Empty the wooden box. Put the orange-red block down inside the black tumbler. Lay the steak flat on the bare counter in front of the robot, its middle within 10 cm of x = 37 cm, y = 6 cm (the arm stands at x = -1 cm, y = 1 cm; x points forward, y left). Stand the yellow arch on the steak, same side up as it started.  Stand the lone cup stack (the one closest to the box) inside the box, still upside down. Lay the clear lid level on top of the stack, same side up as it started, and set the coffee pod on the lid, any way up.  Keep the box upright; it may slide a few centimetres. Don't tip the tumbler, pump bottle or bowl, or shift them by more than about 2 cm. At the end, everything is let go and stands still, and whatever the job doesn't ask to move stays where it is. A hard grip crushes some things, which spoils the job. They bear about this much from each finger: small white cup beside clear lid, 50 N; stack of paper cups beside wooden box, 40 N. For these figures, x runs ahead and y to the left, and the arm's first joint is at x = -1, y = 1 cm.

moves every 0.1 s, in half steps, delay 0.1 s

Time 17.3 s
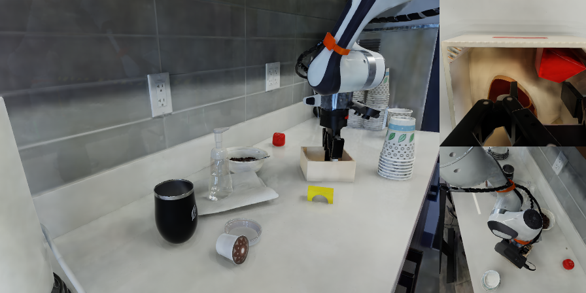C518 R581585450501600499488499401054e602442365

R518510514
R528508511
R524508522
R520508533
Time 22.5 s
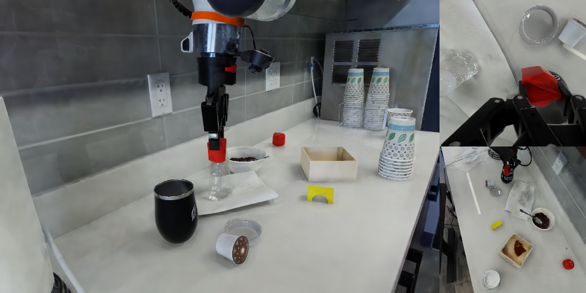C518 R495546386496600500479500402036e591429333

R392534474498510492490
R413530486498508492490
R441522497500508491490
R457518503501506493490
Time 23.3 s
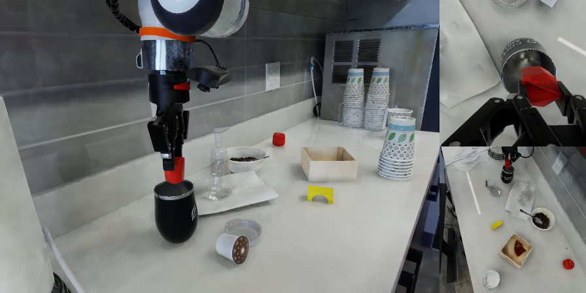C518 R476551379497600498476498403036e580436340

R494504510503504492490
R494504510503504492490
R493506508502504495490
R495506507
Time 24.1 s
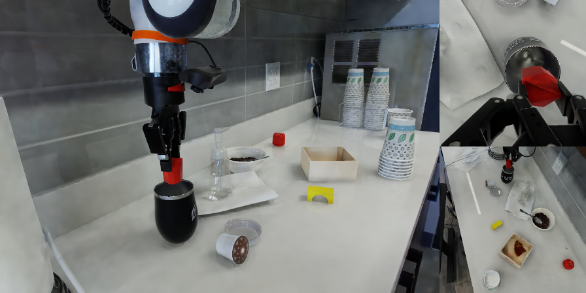C518 R475552380500600499474499403036e577438342

R504496498
R504496498
R504498498
R504498498
R504496498
R504498498
R504498498
R504498498
R504498498
R504498498
R504498498
R504500498
R504500498
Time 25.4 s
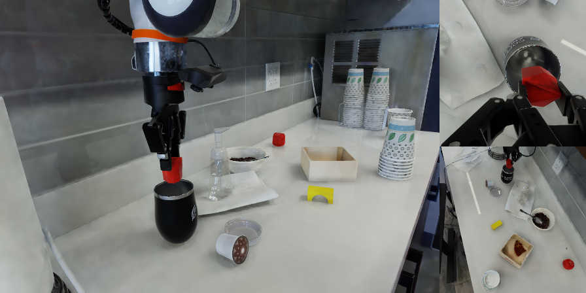C518 R475552380500600500474500403036e577438342

hold
hold
R498516501
R495530503
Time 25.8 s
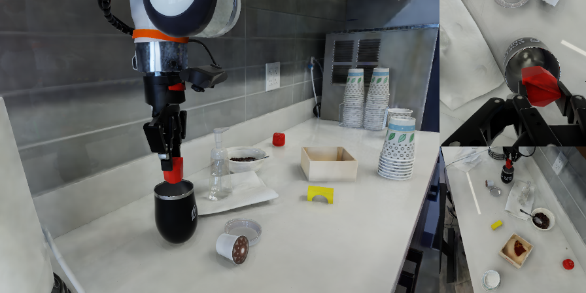C518 R475552380500600500474500403036e577437341

R493552503
R488572503
R485588505
R483596506
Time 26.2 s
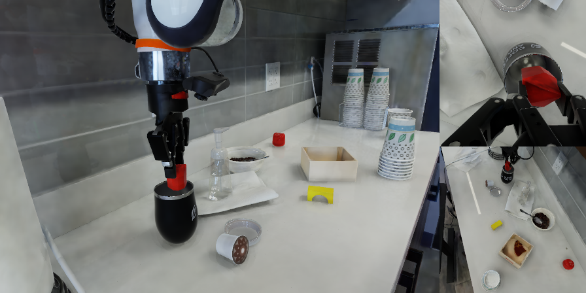C518 R477557379501600499474499403036e576438342

R481588507
R481578507
R481560507
R481546507
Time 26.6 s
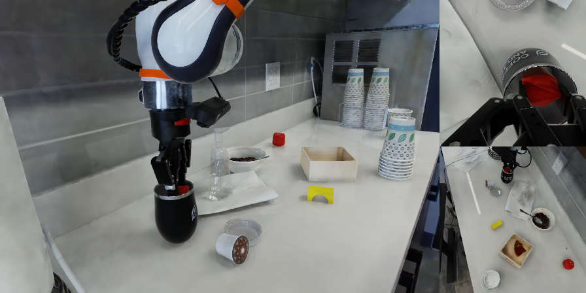C518 R477568379501600499475499403036e573442345

R487526504
R490514503
R490508503
R490506503
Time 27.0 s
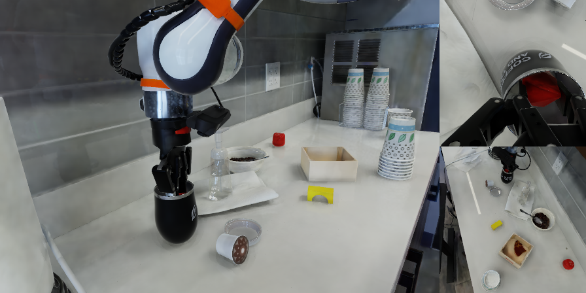C518 R477571379501600499475499403036e571443346

R490506503
R490506503
R490506503502500504514
R490506503502500504507
R492506502501500502508
R494506501
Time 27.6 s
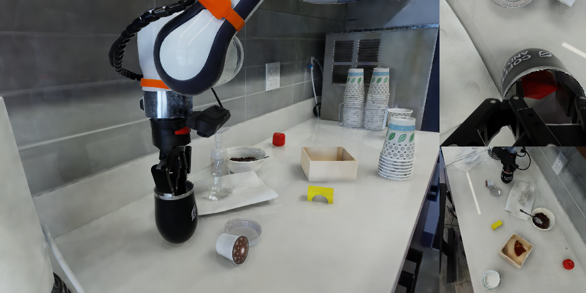C518 R476571379500600499475499403043e571443346

R496506500
R496506500
R496506500
R496504500
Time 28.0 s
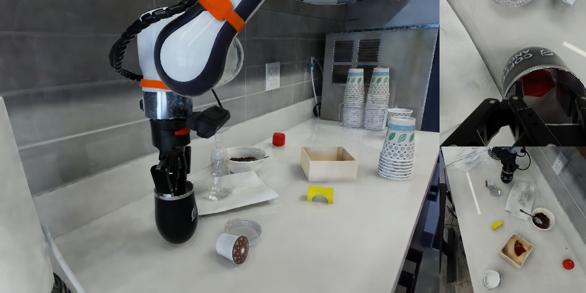C518 R476572380500600500475500403044e571443346

R496502500
R496500502
R496500502
R496500502
R496500502
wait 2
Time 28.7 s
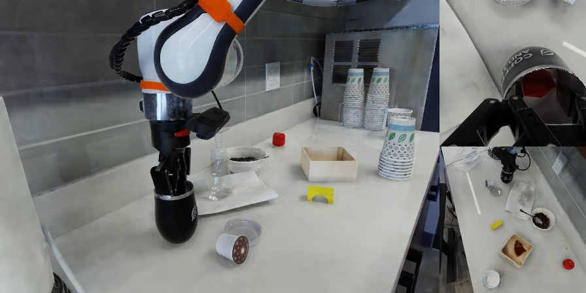C518 R476572380500600499475499403044e571444346

hold
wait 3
R502486499
R502474499
R502444499
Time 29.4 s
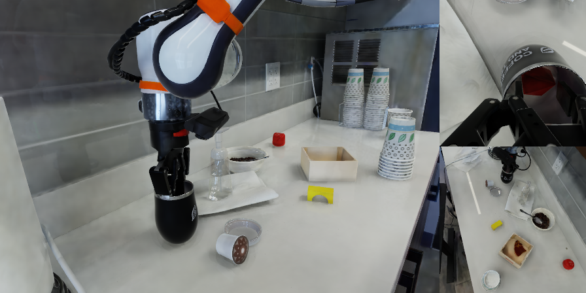C518 R475572380499600499475499403044e571444346

R506416499
R517392503502504499500
R529380504500508500500
R574398524500528500500
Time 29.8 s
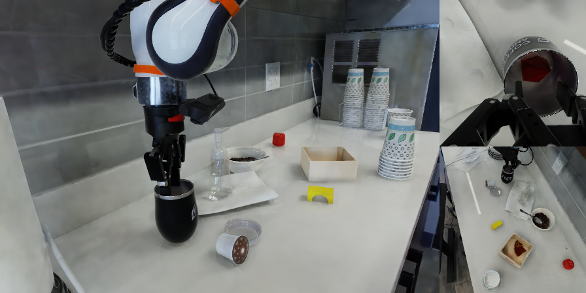C518 R474563381499600501475501403044e573442345

R618424543501544502500
R658458562501556502500
R685480571502562504500
R688492578503562505495
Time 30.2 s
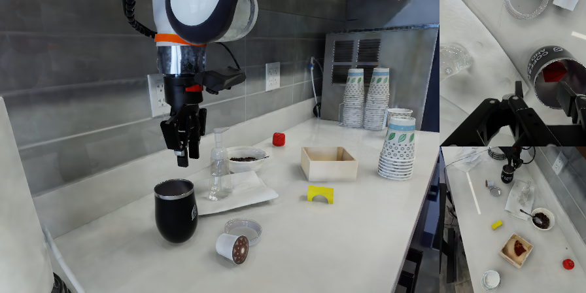C518 R486553390500600503456502410044e582435341

R685498580503560507495
R675502587504560509495
R664506592504560509500
R651508603504562509500
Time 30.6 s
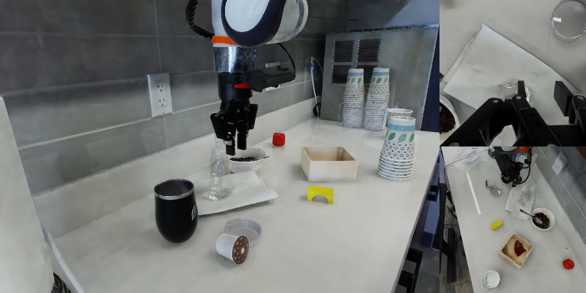C518 R511554406500600505432504427038e592431339

R640512608504562509500
R631516615506562508500
R622520621506562508500
R616530626506564508495
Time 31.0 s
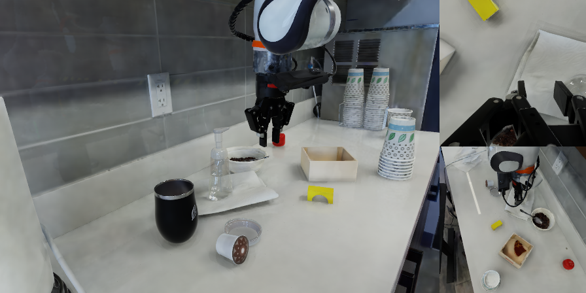C518 R532556425500600508413504451038e596430341

R612538632506566508495
R607548640505562506495
R603556641505554506500
R587560627503550507500
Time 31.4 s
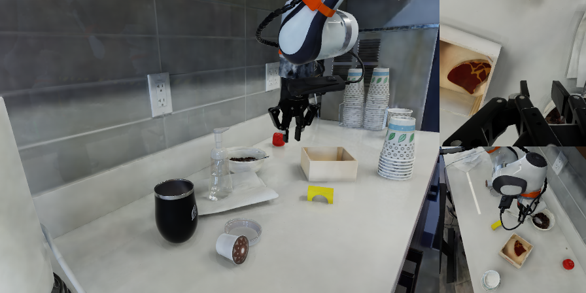C518 R551561444501599512402503481032e597433349

R574562613503546507500
R553554588503538505500
R537544569503532505500
R521530548503522505500
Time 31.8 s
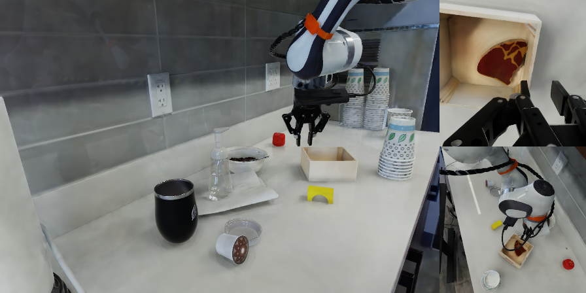C518 R563570459503599513400503502032e595439359

R512520534503514505500
R508508521503508505500
R504500513500506504500
R504496509500506504500
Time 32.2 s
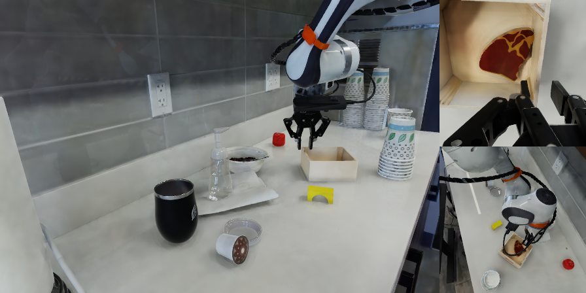C518 R565574463503599513400502507032e594443364

R505496506500506504500
R506496504500504504500
R505498502
R505498502
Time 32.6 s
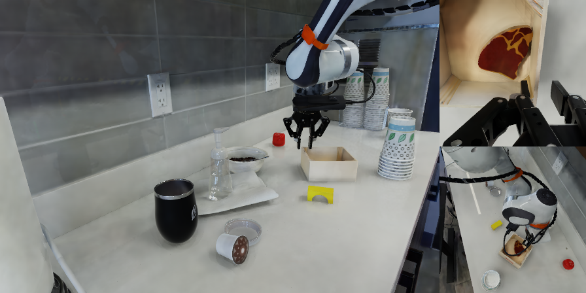C518 R564574464503599513400501508032e594443364

R505498502
R503498501
hold
hold
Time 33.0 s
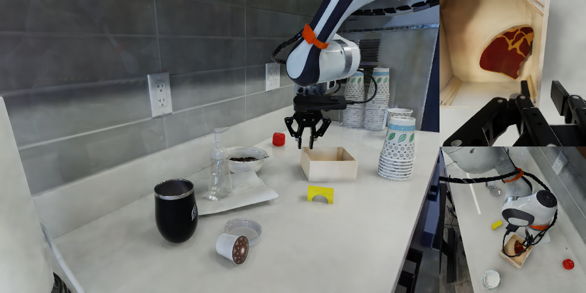C518 R565574464502599513401500510032e594443364

hold
hold
hold
hold
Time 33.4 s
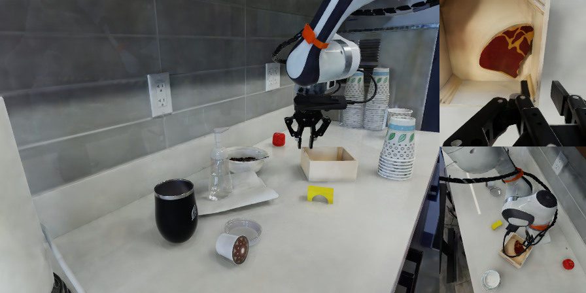C518 R565574464501599513400500509032e594443364

R497514508
R491530518
R493554517500498500484
R493576517500498500484
R494580514500500500481
R494574512500500500491
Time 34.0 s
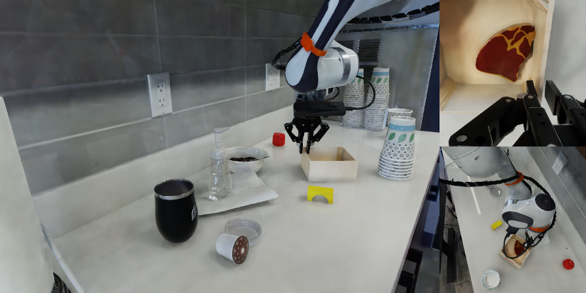C518 R565579465501599514400500509017e593446367

R493558512500500500494
R492542511
R492530511
R491524509
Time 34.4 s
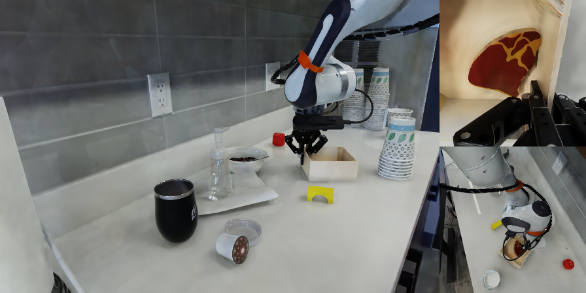C518 R565588466502599514400501509009e591450371

R496514500
R497508493
R498504492
R498502492
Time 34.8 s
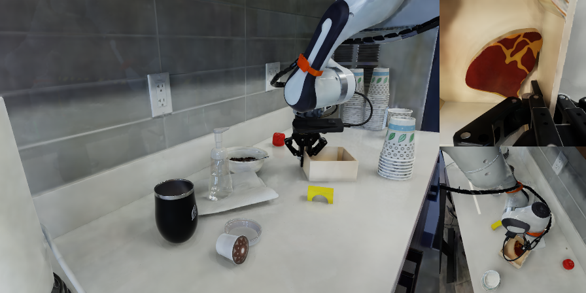C518 R565589466502599514400501509009e591451372

R498504492
R498504492
R497504490498500501515
R497504490498500501515
R496504491500500500526
R497502493501500502517
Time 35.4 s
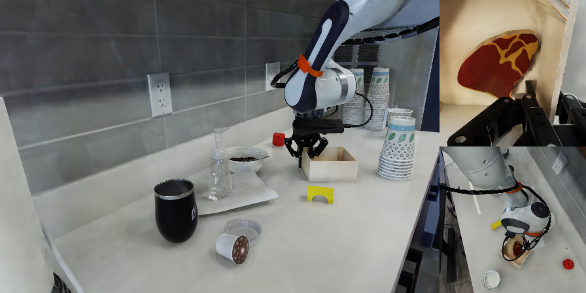C518 R565590465502599514400501508023e591451372

R498502492500500500528
R499504489500500500521
R499504489500502500527
R499502489500502500518
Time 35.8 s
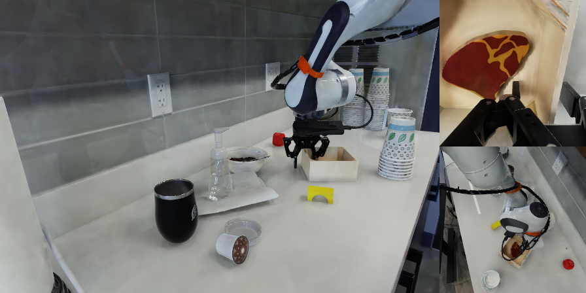C518 R565591464501599514400500508051e591451372

R498502492500502500515
R498500492500502500508
R497486495
R498472496
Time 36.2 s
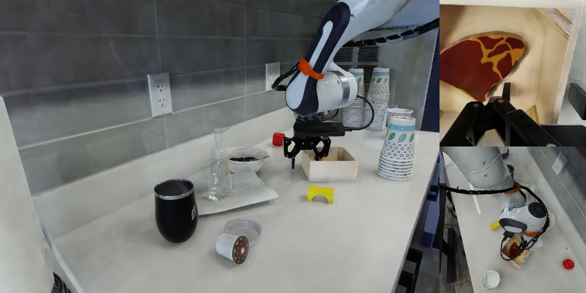C518 R565591463501599514400500508068e591451372

R496438497
R498406496
R511388486494524501500
R524382475487544502500
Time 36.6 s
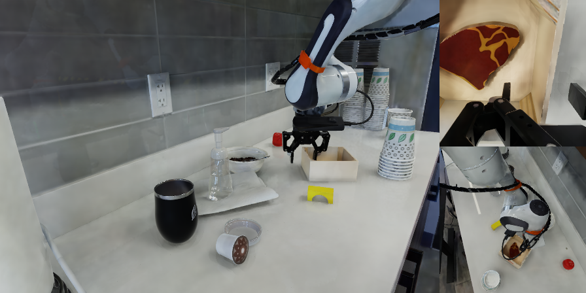C518 R564585465500599515400499509068e592449369

R555408458482574504500
R578438445480594505500
R584484440478606506500
R582516441478608506500
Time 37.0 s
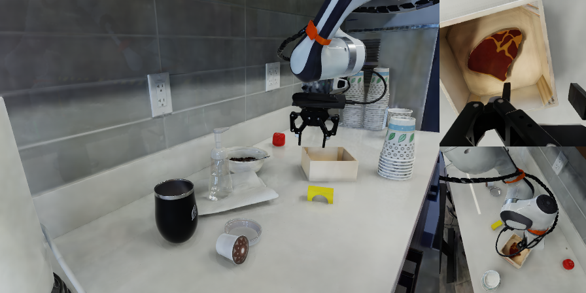C518 R571573462500600508409497542068e595442363

R554548454484580503500
R527568469489548501500
R506570484495526498500
R498570496498514496500
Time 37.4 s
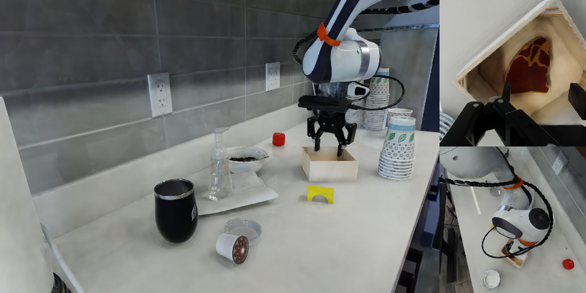C518 R580579456499600501430499572068e596442363

R495554503498510496500
R494540505499506498500
R491520509
R492508511
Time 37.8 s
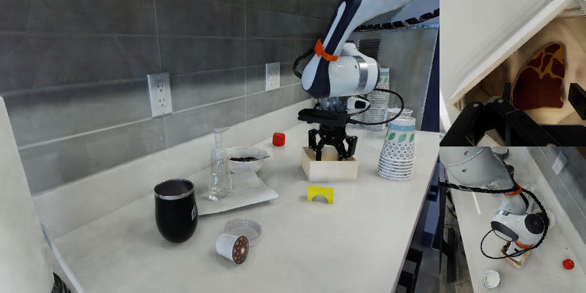C518 R581587454499600499433500574068e594445367

R493502512
R493500512
R493500512
R493500512
R494502510
R495502507
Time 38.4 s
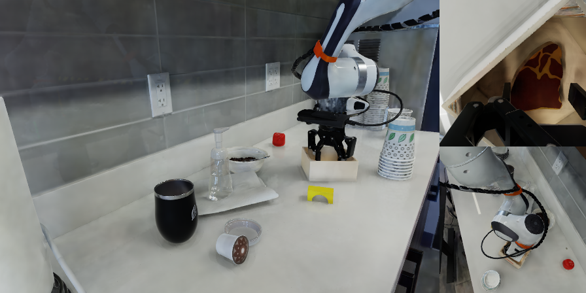C518 R581587455499600500433499574068e594446367

R496504502
hold
hold
hold
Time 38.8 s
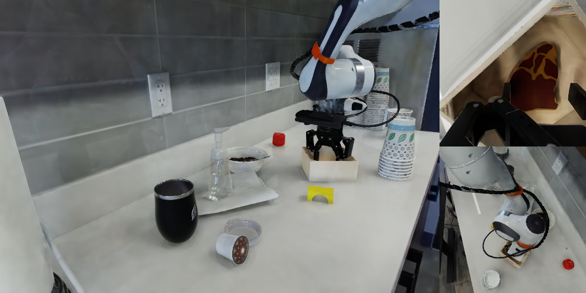C518 R580588456499600500434499575068e593446368

R504496498
R504496498
R504496498
R504496498
R504498498
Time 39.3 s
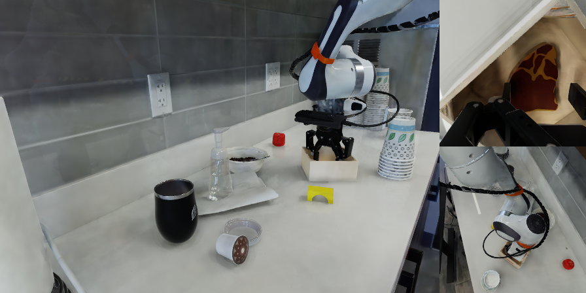C518 R580588456500600500434500575068e593446368

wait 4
R502498495500502500500
R504498494500506500500
R503498492500508500500
R504498489500508500500
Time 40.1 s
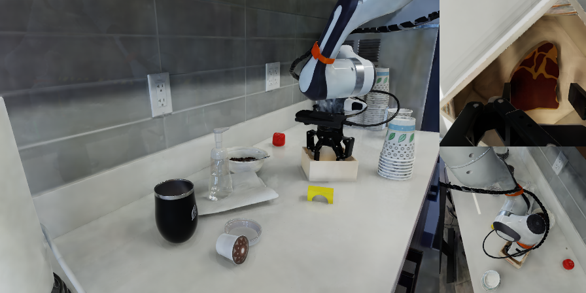C518 R580588456500600500435500576068e593446368

R502498490500506500500
R502498490
R502498490
R502500490
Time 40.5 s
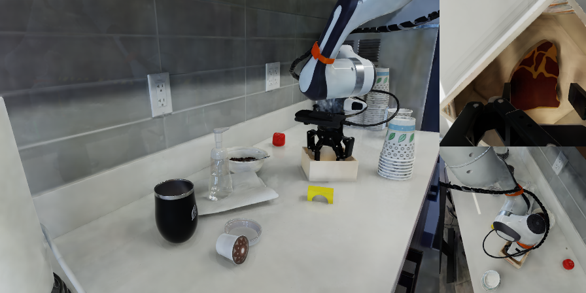C518 R580588456500600500436500577068e593446368

R502500490
R500498491
R499496494
R498496496
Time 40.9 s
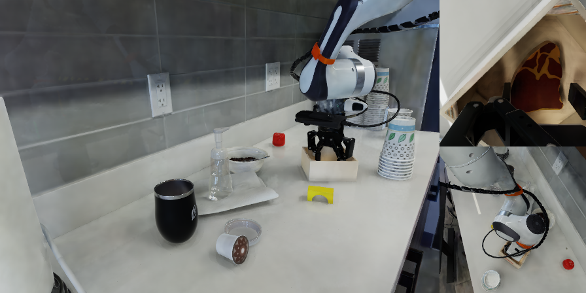C518 R581588455500600499437501578068e593446368

R499496498
hold
hold
hold
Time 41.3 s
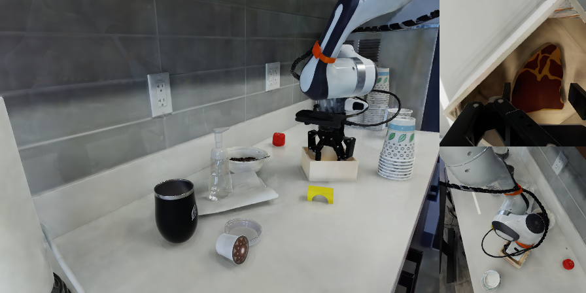C518 R580588454500600499437501578068e593446367

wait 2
R499510507
R500518509502498499500
R499528512
R498538514
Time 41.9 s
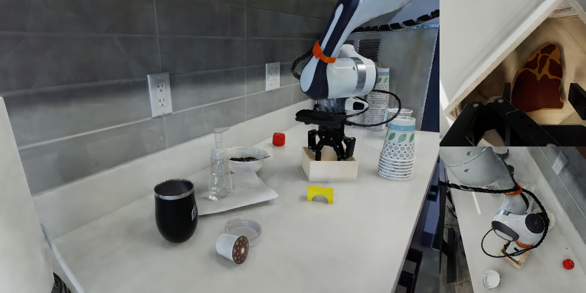C518 R581588454500600500437500578068e593446367

R496542515
R496540515
R495524509
R495508503
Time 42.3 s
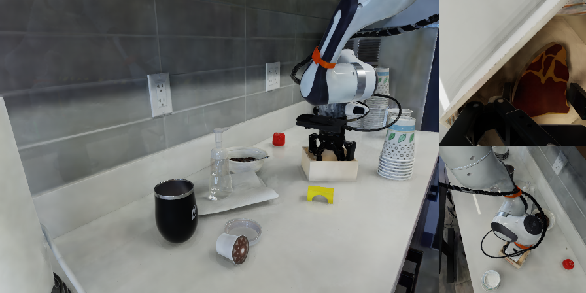C518 R581591454501600500438500578068e593447368

R493504503
R495502503
R495502504
R495502504
R495502504501496502460
R495502504501496502460
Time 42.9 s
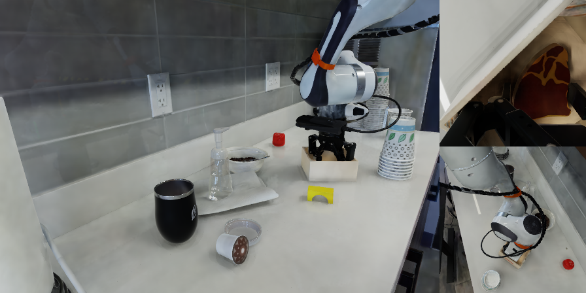C518 R581591454501600500438501578066e592447368

R497502504501496502460
R496504502498498501460
R498492501498498501460
R499480503498498501460
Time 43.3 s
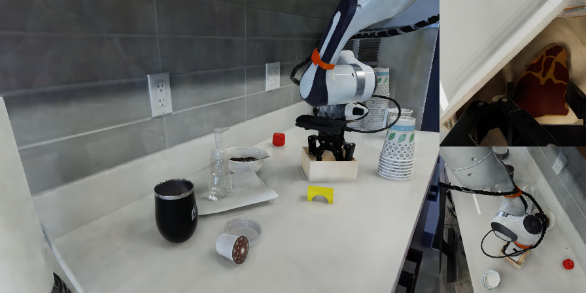C518 R581591454501600500437500578061e592447368

R501446502
R501412502
R497382488497492499490
R496362473497484499490
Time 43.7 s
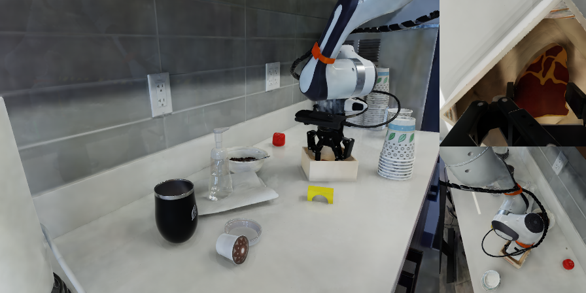C518 R579586455499600501436499577061e594445366

R480380436498454496490
R469404402497428495490
R451432361497408495490
R439448336497398495490
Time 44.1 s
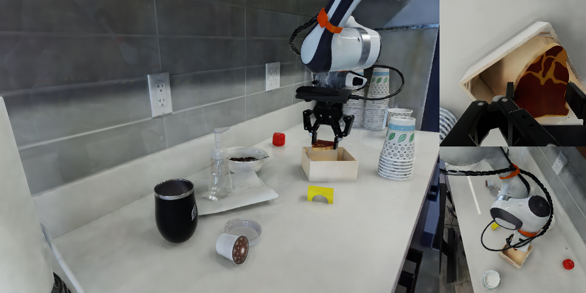C518 R574569450498600502420498560061e598436355

R434460321497392495490
R435466318500390496490
R438480319501390497490
R441492322503390496490
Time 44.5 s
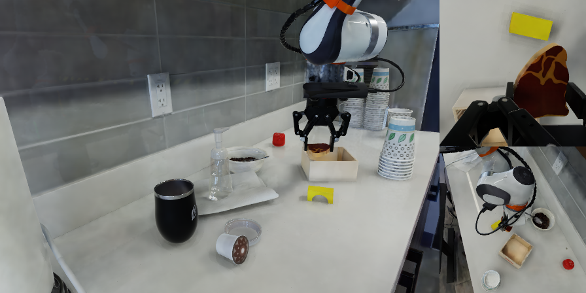C518 R562565426499600499401499510061e602429341

R449512334504388498490
R455528346504388498490
R464568384504392500490
R470600419504396500490
